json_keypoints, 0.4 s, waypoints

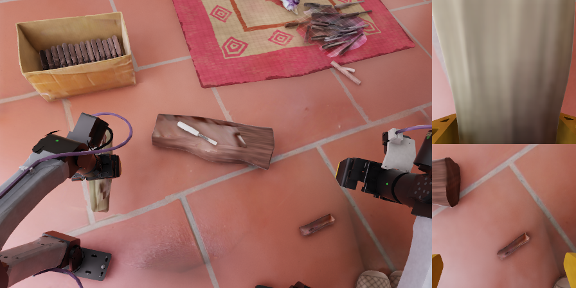R 280 -348 323, 50 -1 -87, -2 -100 0, 93. L 234 290 96, 22 4 -98, 32 -95 3, 64. Camera 1 1 865, 45 -2 -89, 18 -98 11
{"right": {"points": [220.3, -346.8, 426.9, 280.9, -291.4, 322.8, 278.6, -404.4, 322.6]}, "left": {"points": [208.5, 284.8, 212.9, 247.8, 250.0, 97.0, 221.0, 329.9, 94.6]}}

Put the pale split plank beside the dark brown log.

{"left": {"points": [180.8, 129.3, 197.5, 208.5, 106.0, 79.5, 198.1, 162.7, 80.0]}}
